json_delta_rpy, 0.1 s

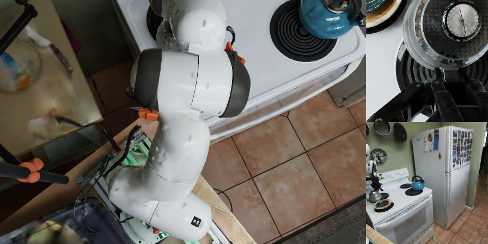R 435 433 113, -13 -7 -99, -37 93 -1, 25. Camera 58 -16 1229, 12 15 -98, 77 -64 0

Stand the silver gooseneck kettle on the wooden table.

{"arm": {"position": {"x": 0.4, "y": 0.3, "z": -0.7}, "rotation": {"roll": 0.1, "pitch": 0.0, "yaw": 0.0}, "grip": 0.00}}
